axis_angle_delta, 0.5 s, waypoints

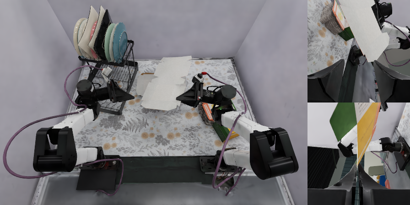R 221 -80 290, 17 98 9, 3 8 -100, 2. L 252 133 254, 24 -97 2, -50 -11 86, 52. Camera -140 6 849, 52 3 -86, 2 -100 -2

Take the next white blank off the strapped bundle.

right position: -1.9 -0.8 0.0; rotation: 0.13 0.17 0.98 4.4; gripper: 0.0
left position: 0.1 -0.1 1.1; rotation: -0.05 -0.94 -0.34 2.4; gripper: 5.2
